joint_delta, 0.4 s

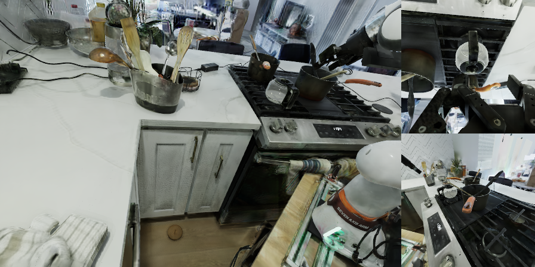R joints -39 -63 1 -159 6 133 -5, 309 -220 264, 49 -33 -81, 58 82 2, 61. Camera 214 620 451, 43 -65 -63, -74 -65 16

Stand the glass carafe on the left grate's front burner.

R492471502562488401508499
